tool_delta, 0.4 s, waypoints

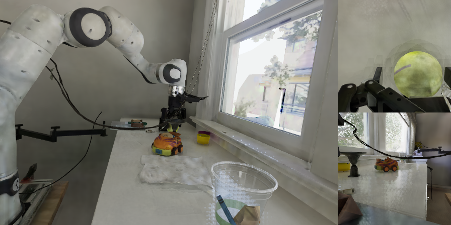R 37 205 943, -1 100 -1, -75 -1 -67, 88. Camera 232, 1 13 99, 100 -8 0

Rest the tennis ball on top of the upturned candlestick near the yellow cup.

R501505497500500500499
